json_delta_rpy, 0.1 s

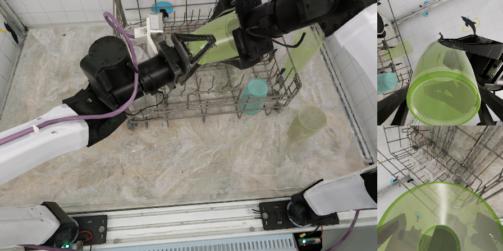R 315 -99 324, 41 55 -73, -71 -31 -63, 80. L 288 -63 326, 44 -90 3, -33 -13 94, 70. Camera -48 -4 686, 44 -4 -90, -8 -100 0

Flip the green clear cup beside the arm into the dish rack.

{"right": {"position": {"x": 0.6, "y": -0.4, "z": 0.2}, "rotation": {"roll": -0.3, "pitch": 0.1, "yaw": 0.0}, "grip": 1.00}, "left": {"rotation": {"roll": -0.1, "pitch": -0.2, "yaw": -0.1}, "grip": 0.47}}
